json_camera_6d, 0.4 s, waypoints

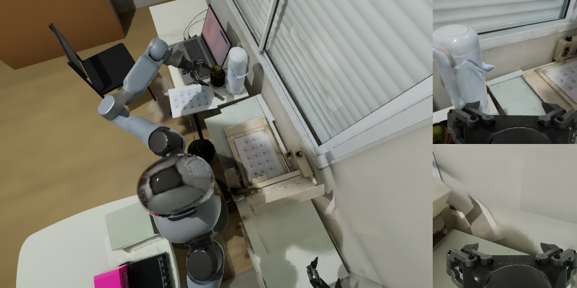R 448 496 816, 58 -36 73, 69 69 -22, 103. L -30 -361 1107, 81 28 51, -13 94 -32, 103. Camera 1392, 0 -31 -95
{"right": {"position": [0.448, 0.496, 0.816], "rotation": [0.420, -0.632, -0.651, 0.694, 0.686, -0.219], "gripper": 0.103}, "left": {"position": [-0.030, -0.361, 1.107], "rotation": [0.567, -0.196, -0.800, -0.127, 0.939, -0.320], "gripper": 0.103}}

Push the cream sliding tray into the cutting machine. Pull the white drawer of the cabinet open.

{"right": {"position": [0.406, 0.514, 0.838], "rotation": [0.452, -0.629, -0.633, 0.667, 0.709, -0.228], "gripper": 0.053}, "left": {"position": [-0.006, -0.321, 1.126], "rotation": [0.638, -0.063, -0.768, -0.265, 0.918, -0.295], "gripper": 0.051}}
